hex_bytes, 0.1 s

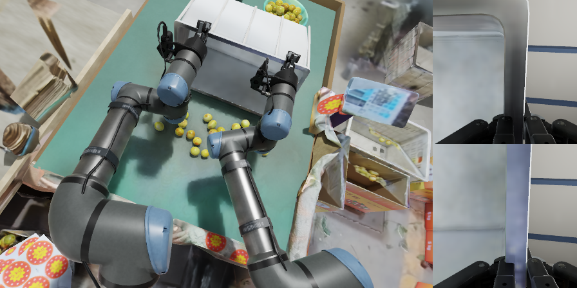R 338 557 537, 31 15 94, 1 -99 15, 9. L 64 564 622, 31 14 94, 1 -99 14, 9. Camera 858, 15 92 35, 99 -16 0

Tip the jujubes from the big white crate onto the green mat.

8017F78178097FF806FEB8057F780E807803809FFE
